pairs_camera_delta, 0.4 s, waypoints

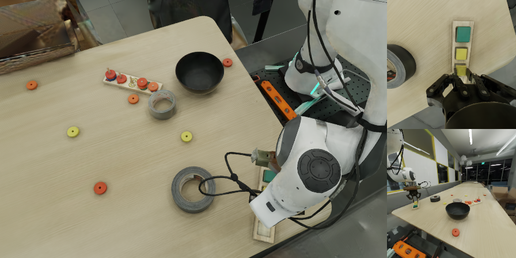R 208 224 737, 1 45 89, 98 19 -10, 31. Camera 795, 0 -46 -89

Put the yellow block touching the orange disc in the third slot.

position x=+0 y=+4 z=+7 rotation rx=-0.3 ry=-0.1 rz=+0.0 grip=-31
